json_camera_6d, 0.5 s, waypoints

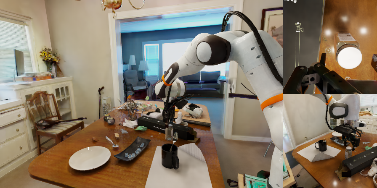R 191 213 1066, 3 98 20, -52 19 -83, 78. Camera 535, -2 -98 -20
{"arm": {"position": [0.191, 0.213, 1.066], "rotation": [0.852, 0.082, -0.517, -0.522, 0.188, -0.832], "gripper": 0.078}}

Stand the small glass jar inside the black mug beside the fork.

{"arm": {"position": [0.192, 0.234, 1.067], "rotation": [0.853, 0.084, -0.515, -0.521, 0.186, -0.833], "gripper": 0.078}}
